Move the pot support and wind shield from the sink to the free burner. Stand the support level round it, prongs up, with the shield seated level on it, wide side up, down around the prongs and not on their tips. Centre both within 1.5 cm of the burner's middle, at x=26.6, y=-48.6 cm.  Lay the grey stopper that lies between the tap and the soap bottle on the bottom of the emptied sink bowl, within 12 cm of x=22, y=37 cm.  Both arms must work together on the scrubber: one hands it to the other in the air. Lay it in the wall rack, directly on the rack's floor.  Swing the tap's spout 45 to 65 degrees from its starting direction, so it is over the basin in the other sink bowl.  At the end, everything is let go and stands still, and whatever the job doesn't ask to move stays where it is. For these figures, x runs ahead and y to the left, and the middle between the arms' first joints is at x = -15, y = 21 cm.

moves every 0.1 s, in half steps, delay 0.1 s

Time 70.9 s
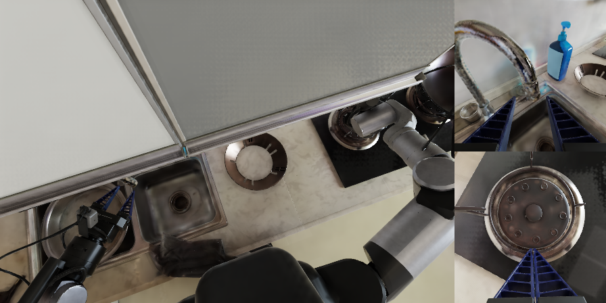C572 R633727340531590532574499432004e612626265 L427679280531528591595499468047e403657150

R506528500 L527522577
R506526500 L517514563
R504526499 L512510545
R504514499 L492502506502498501500
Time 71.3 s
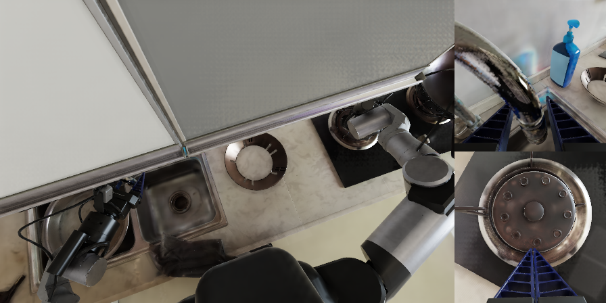C572 R633732340531590532574499432004e611629266 L431683293531528591595500467047e399661161

R504504499 L476496476502494501500
R503504497500500500522 L459494455502490501500
R503504497500500500522 L454490445502488499500
R501504496498502499515 L444494444502486501500
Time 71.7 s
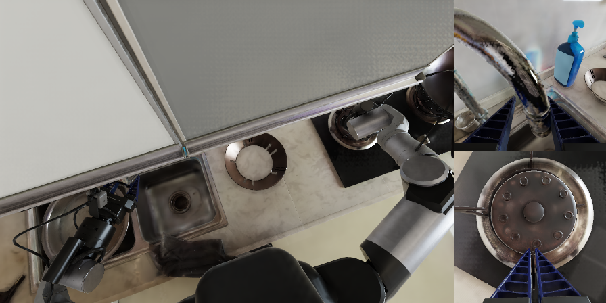C572 R633733341531589532574499432023e610630266 L424682285526527593596499473047e401658155

L442494448502486501500
R495480494 L439494451502486501500
R491456489 L437494452502486501500
R478442483501498502500 L431494459502484501500
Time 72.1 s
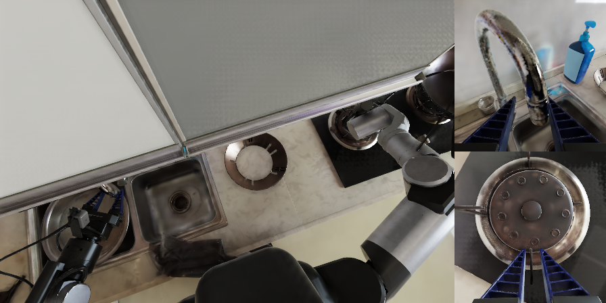C572 R633728339532589531573498431024e612626264 L412680275517525595598500482047e406653143

R466440475503496505500 L425496463502482501500
R442466464507494510500 L423496471502482501500
R419494457512492516500 L421496477502482499500
R409508448513490520500 L433496487502486501500
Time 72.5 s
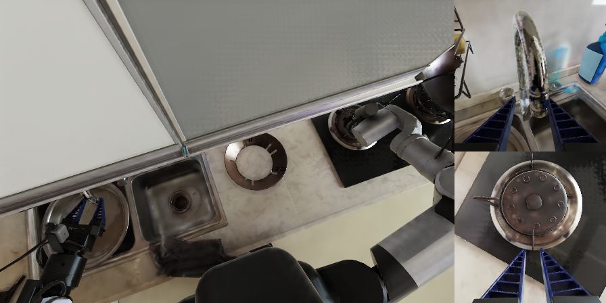C572 R623721333524589538574508434024e618618256 L397680269505524597600499495047e412656137

R416512444511490520500 L446496492502488501500
R419514443511490518500 L475492478502494501500
R416512444511490518500 L495488459
R415512442511490520505 L514492439498500499500
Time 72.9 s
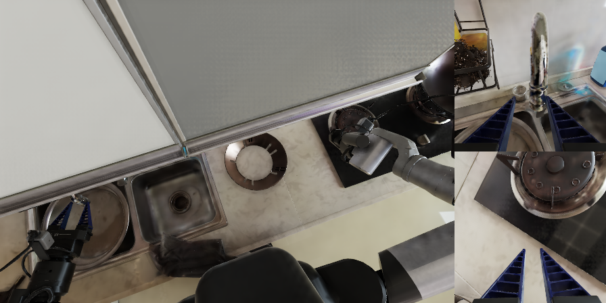C572 R606722323509587549576525440024e622613248 L391679264501523597600500499047e416658134

R416512444511490520505 L524496426494504500500
R419514441511490518500 L546538455480512498500
R419512443511490518500 L567576493470518497500e477470501
R417512440511490520500 L582594503464524496500e455468518
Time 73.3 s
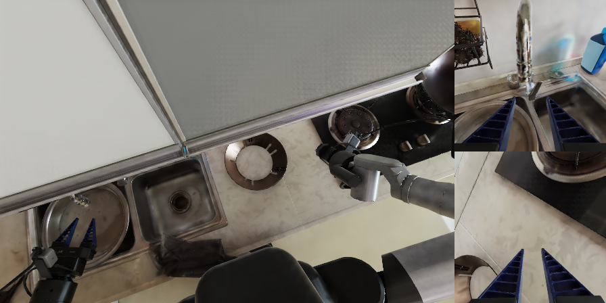C572 R589724313494581558575542449028e624612244 L400687255508536593600497492047e420655130

R419512441511492518500 L583596501464524496500
R422512440509492517500 L583596510466524496500
R419510441511490518500 L584594518466522496500
R425508444511492518506 L577584543469514499505
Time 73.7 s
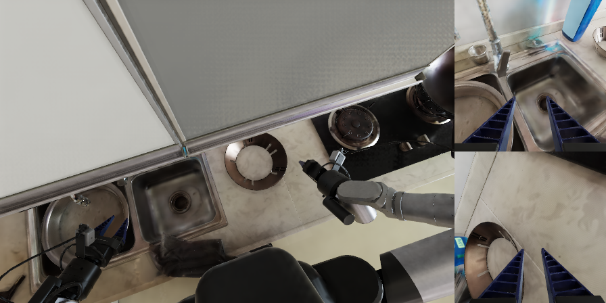C572 R572725302479573565572557459028e624616246 L417708256524558578597489478047e408651141

R425510443509494517506 L574576561473506500505
R443506458507494512500e505546506 L566554586480498503513
R460506467504496509500e507538496 L559540603486488504510
R482500491505500506500 L550518619496478507517
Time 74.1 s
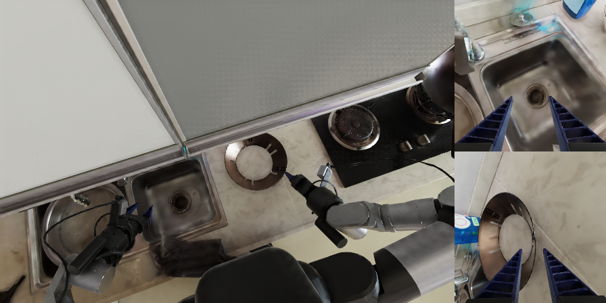C572 R560726293470566568567566466034e624623248 L429721272520571567598487484060e401662164

R493502496 L541508624499472510513
L536500625503470511520
L534498625503468511514
L528504623502470509517
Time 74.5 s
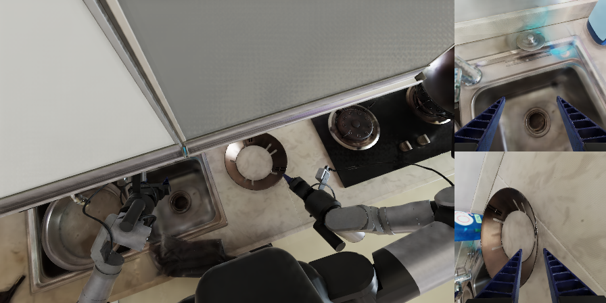C572 R559726292469566568567566466034e624625248 L436723298497572569600496508085e413681191

L522512623502472509511
L506532602500480506508
L497546580501492504500
L485542550
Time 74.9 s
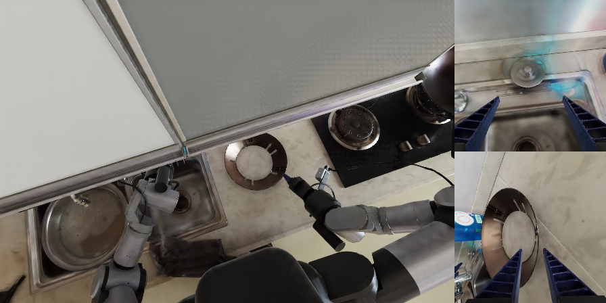C572 R559726293469566569567567466034e624625248 L438729320485571569598500522097e426685211

L491530531
L493514517
L496504505
hold
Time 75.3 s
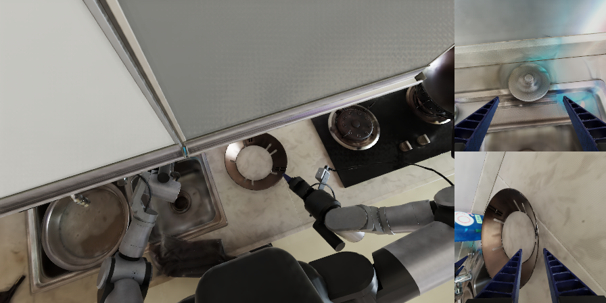C572 R559726293469566569567567466034e624626249 L437733324484571569598500522097e429684215

hold
R494518507500502500500 L494508513
R488536513499506502500 L491518524
R486540519 L488524526
R489534522500504500500 L490524526
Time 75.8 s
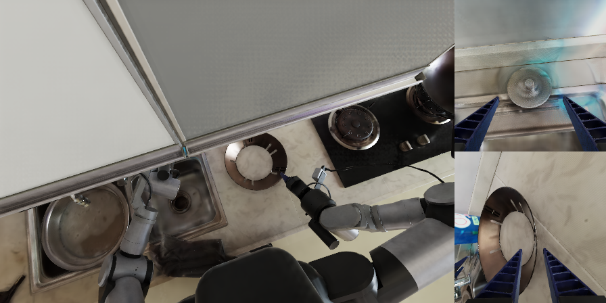C572 R557732295470566569565567464034e623631251 L436736328484571569598500522097e430683218

R491526524 L493526525
R490520526 L493526525
R495512515500500500466 L492524521
R496502505500498500466 L494520519
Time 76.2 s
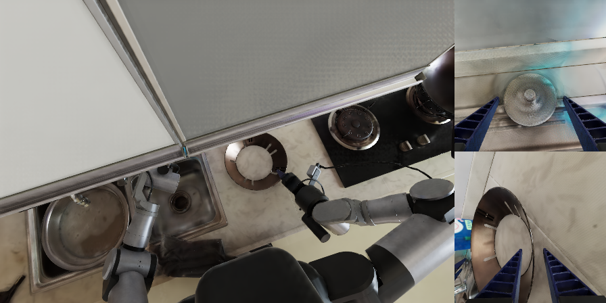C572 R556736299471566570565567463020e621636254 L435741333484571569598501522097e433682221

R498500499500498500480 L497512512501498498462
L499504504501498498462
L500500500500500500476
L500500500500500500484
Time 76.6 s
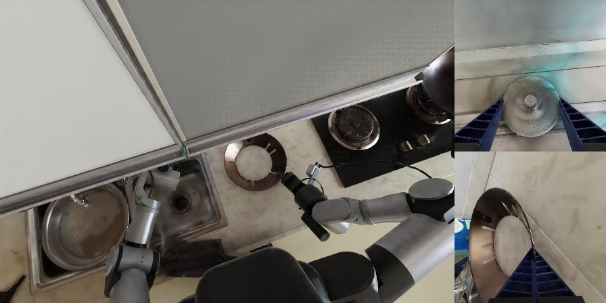C572 R555736299471565570565567464002e621635254 L434742334484571569597500522077e434681223

L500498500500500500484
L500498500500500500484
R505476506
R507452510
R503424520 L502480494
R500406523 L503462488
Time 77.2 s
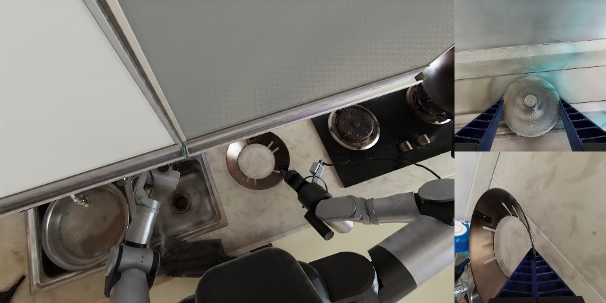C572 R558729301472567569565566463002e622628251 L435741333484571569597500522077e433682222

R498420520 L508450471e467500478
R494442515 L515448456e464506466
R494472507 L516462461
R493486504 L515472471
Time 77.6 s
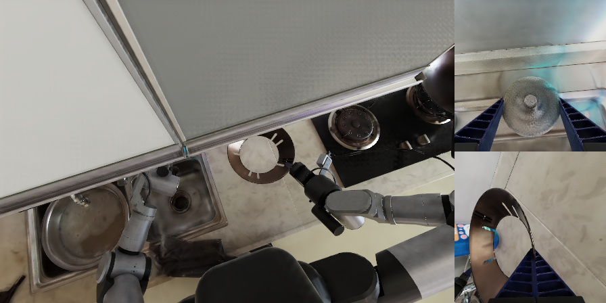C572 R559717304472566570565567463002e624618247 L437731327484571569598500522077e429682218

R492496498 L503486484
R494496500 L499494498
R496496501
R496496501
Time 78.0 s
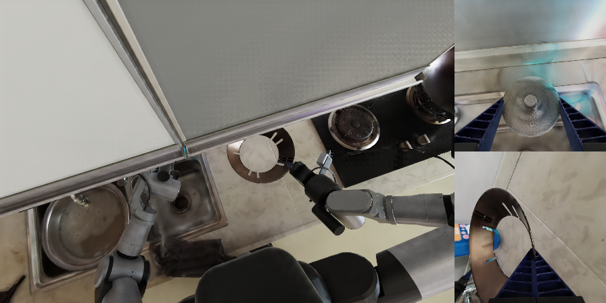C572 R558717304471566569565567464002e624617247 L438730325485571569598500522077e428683216

R496496501
hold
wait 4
R516500509498510499499 L504508478496500499490
R530500517498518501499 L510514459492500498490
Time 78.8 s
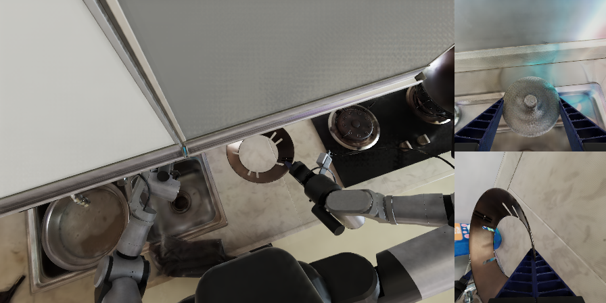C572 R559716304473566570564567461002e624617247 L438730323484571568597500522077e427683215

R556504537498530501499 L519522428487500496490
R580510553496540499499 L527528408483500495490
R591504558496544499499 L532548397479502494490
R588500555496546499499 L533560395479502494490
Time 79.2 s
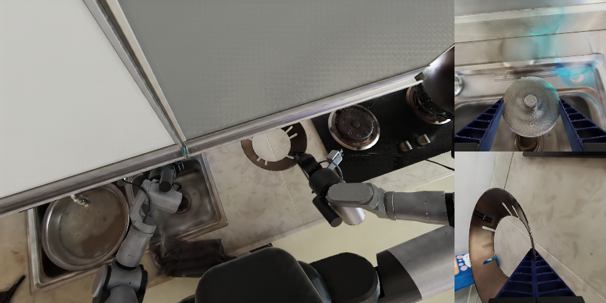C572 R573718313491569572550565443002e623616247 L441737306486579559597500523077e426687208

R589486545496548499499 L531588417481502494490
R582478534498548499499 L529608444483502495490
R579468528498548499499 L525622466486500498490
R579464523496548499499 L523626480488500499490
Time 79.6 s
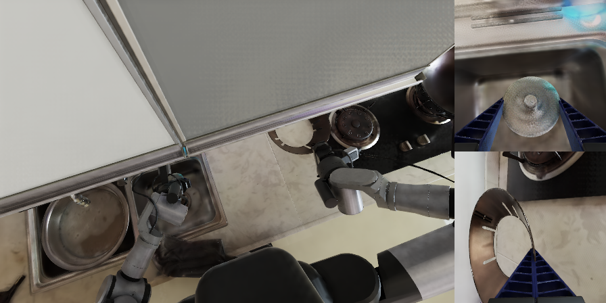C572 R591715319517572567526562426002e623615248 L446757293488586550597500523077e429691201

R579462523496548499499 L520612483490500497490
R577462523496548499499 L514594487492500498490
R581466524498548499499 L509568492
R584470527498548499499 L506550495
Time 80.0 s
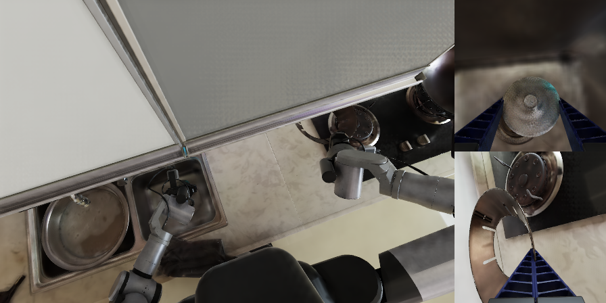C572 R607708322539574554499559419002e622613249 L449777291490589545597500523077e435693203

R591486525496550501499 L504540499
R598496527496550499499 L506540500
R601512525496542499499 L504536501
R597522526498536499499 L502534499
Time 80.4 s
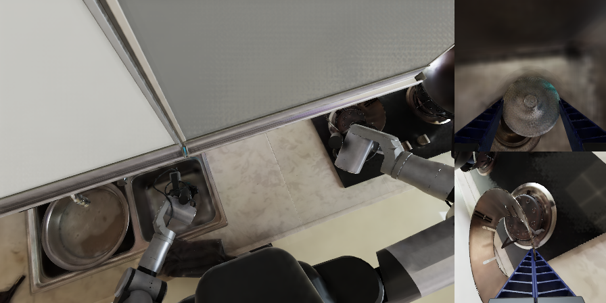C572 R626707327554576535472556422002e620616252 L449785291490589545597500523077e438693204

R574522518498526499499 L504518499498500499522
R554516509498518499499e499530510 L504506499498500499522e494494513
R528510504498508499499e501522502 L505500504500502500516e493494510
R511504497
